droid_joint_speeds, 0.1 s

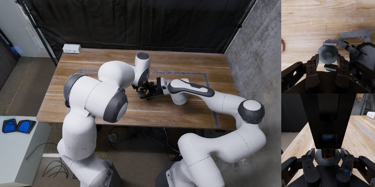R joints -68 80 68 -132 -10 155 -144, 503 -5 99, -1 93 -37, 100 1 0, 59. L joints -42 16 15 -124 -7 140 -67, 504 -2 132, 0 0 -100, 0 -100 0, 43. Camera -157 15 1114, 54 -1 -84, 2 -100 2

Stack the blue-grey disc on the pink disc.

[-0.15, -0.01, -0.01, -0.06, 0.00, 0.00, -0.03, 0.77, 0.00, -0.20, 0.03, -0.16, 0.07, -0.03, 0.00, 0.49]
